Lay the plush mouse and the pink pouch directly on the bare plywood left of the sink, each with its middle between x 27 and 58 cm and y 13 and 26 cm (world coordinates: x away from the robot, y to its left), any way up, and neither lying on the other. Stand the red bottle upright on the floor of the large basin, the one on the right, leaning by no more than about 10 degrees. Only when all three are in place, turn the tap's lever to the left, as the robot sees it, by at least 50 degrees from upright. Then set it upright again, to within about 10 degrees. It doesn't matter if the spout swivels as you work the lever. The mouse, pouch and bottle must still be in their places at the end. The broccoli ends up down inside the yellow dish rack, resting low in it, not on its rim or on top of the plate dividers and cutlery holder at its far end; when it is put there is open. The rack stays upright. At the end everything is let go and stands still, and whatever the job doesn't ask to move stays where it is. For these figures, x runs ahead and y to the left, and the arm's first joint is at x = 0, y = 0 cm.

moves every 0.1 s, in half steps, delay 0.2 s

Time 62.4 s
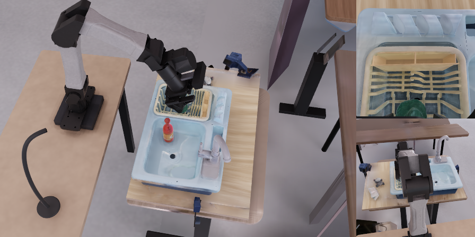C555 R501771458548587492482502402059

R484520501499502509500
R491512499
R494506500
R494504502
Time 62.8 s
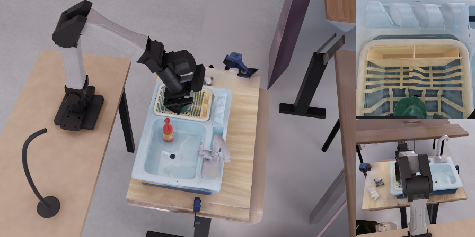C555 R499773458546588492481501402059

R496502501
hold
hold
hold
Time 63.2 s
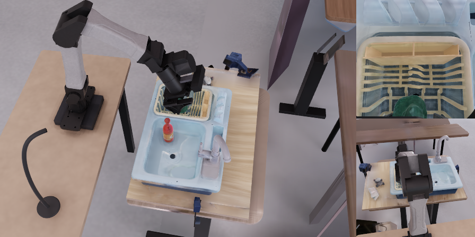C555 R499774458545589491481500402059

hold
R496472501
R492444502
R499398496498500494500
R512354490500498485500
R528328468497498472500
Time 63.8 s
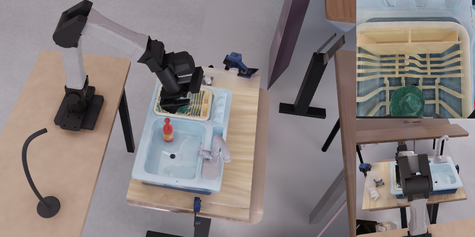C555 R493773458535593491480499402058

R533364471498498467500
R525374454497498470500
R519388433498496473494
R532380408496494468494
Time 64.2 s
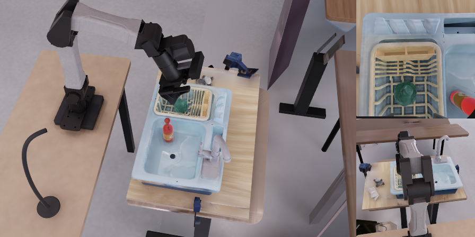C555 R495755455541590490479499402058

R536392402493494466500
R531416412495490470500
R528438422497488476500
R523460448497488484500
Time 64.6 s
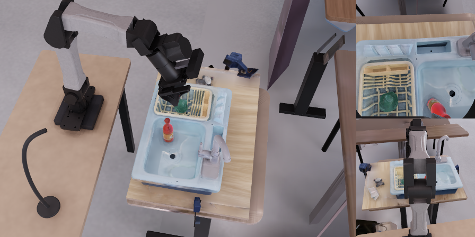C555 R498741441552585487476500403053

R527468445496490480493
R529470434495490477493
R531470414494492475500
R522474436496492480500
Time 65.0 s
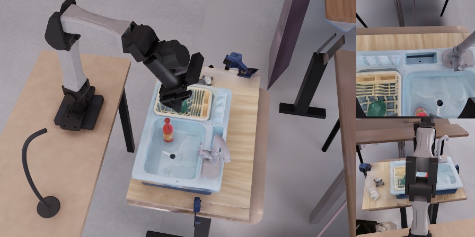C555 R501738431557581487477500403046

R527482441496490480500
R532486435495490477500
R533494418494492475500
R520494439495494483500
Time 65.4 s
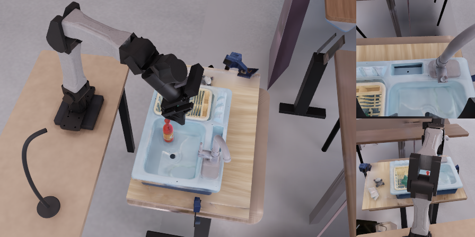C555 R504738420564576486477501403046

R523508455496492487494
R532514461496492487494
R533522458498492488500
R521528462499494492500
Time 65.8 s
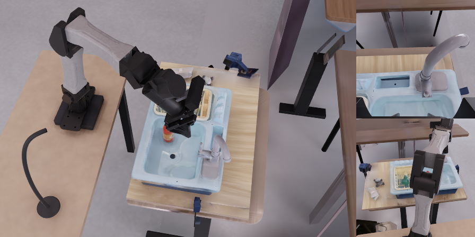C555 R508740410570569484478501403040

R516520470500496494500
R515514481498496494500
R514512485498496494500
R513514488
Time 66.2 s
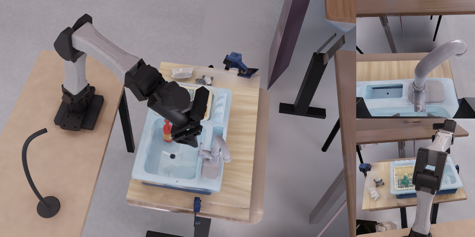C555 R513744405573567485478501402040

R510516491
R510516491
R510516493
R512514492
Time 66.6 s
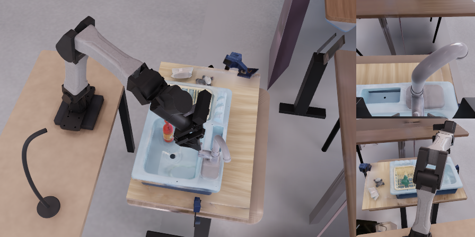C555 R515746403573566484479501402040

R509510495
R505506496
R503500497
R503498495
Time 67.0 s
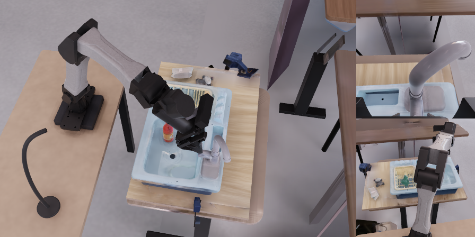C555 R516749402573566485479501402040

R503498495
hold
hold
hold
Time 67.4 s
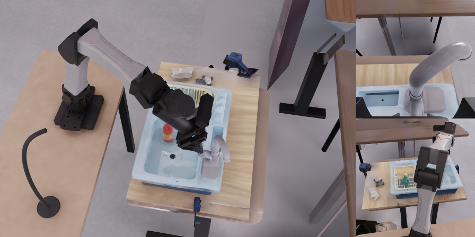C555 R516748402574566485479501402040

hold
R497500497
R497500497
hold
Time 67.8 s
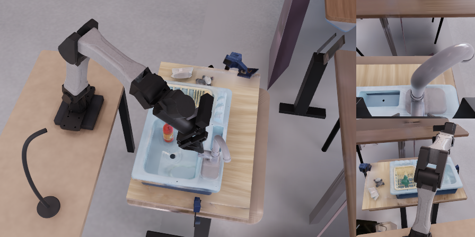C555 R516748403574565486480501402040

hold
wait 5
R500498500500500500495
R500498500500500500495
R500498500500500500490
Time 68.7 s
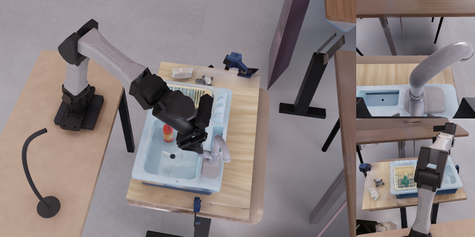C555 R516749402574565486480501402037

R500498500500500500490
R500498500500500500490
R500498500500500500490
R500498500500500500490
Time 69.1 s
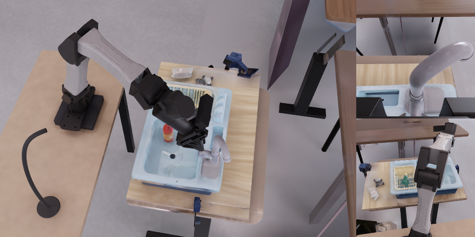C555 R516749402574565486480501402022

R500498500500500500494
R500498500500500500495
R501498502
R501498504
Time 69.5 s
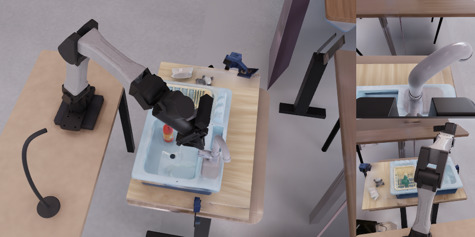C555 R516749402574565486480501402008

R501498504
R502498508486500502500
R502498512470500505500
R500502513457500510500
R500502515449500512500
R498504513447502513500
R498504513445500513500
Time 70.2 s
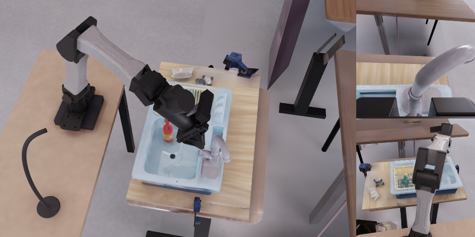C555 R516749403573564477480488403008

R498506513447500513500
R498506513448500515500
R498508513448500515500
R498508513448500515500
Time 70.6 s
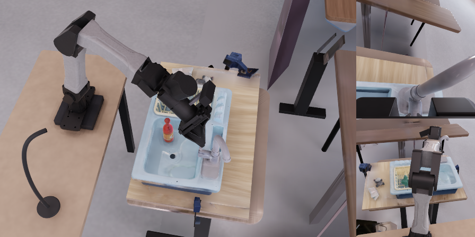C555 R517750405570560460481462410008

R497510511448500515500
R497510511450498514500
R497510511450498514500
R497512511450498514500
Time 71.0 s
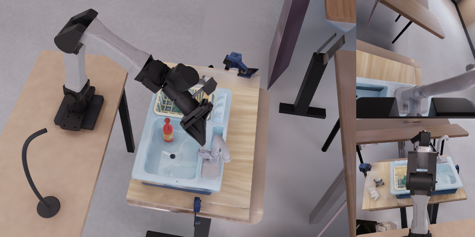C555 R517751406566550445483438423008

R497512511449498516500
R499514511447500519500
R497514509448500521500
R496514508448500521500
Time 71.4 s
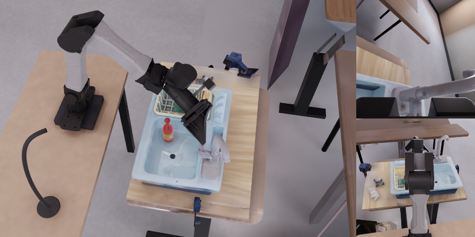C555 R517752408565537434486420442008

R498512507464498518500
R497508505478498517500
R497504505489498512500
R497504505494500506500
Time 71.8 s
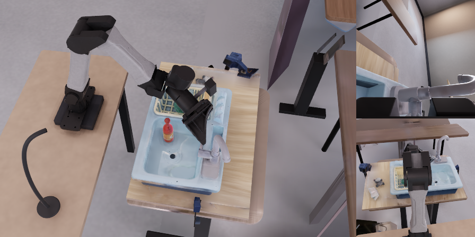C555 R517754408564525427490409461008

R497504505495500506500
R499504504495500504500
R499504504
R497504505
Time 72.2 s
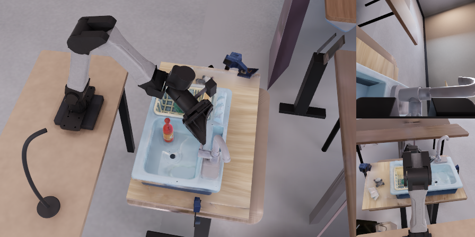C555 R517754408564525427493407463008

R497502505
R499502503
R499502503
R499502503
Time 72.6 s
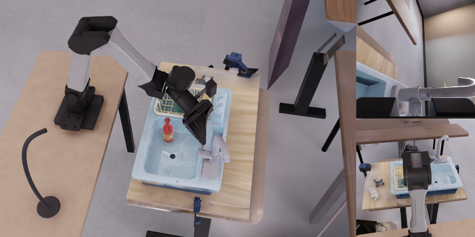C555 R517754408564524427494407464008

R499502503
R499502503
R499502503
R499502503
R498498501516500497500
R498494501532500494500
R499484496546502487500
R499482496556502478500
R498482494559504473500
R498482494560504472500
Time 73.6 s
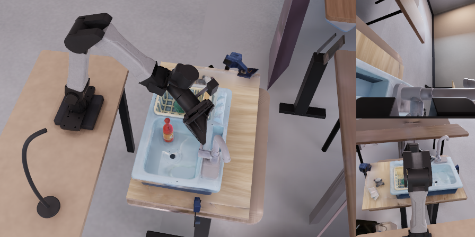C555 R517754408562535430499411454008

R500482494562506472500
R501482496562504472500
R500484494565506473500
R499484492565504475500
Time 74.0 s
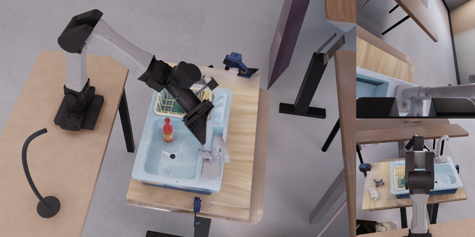C555 R517752407564548440494426434008

R499486492565504475500
R499486492564504476500
R499488490562506478500
R499488490563506482500
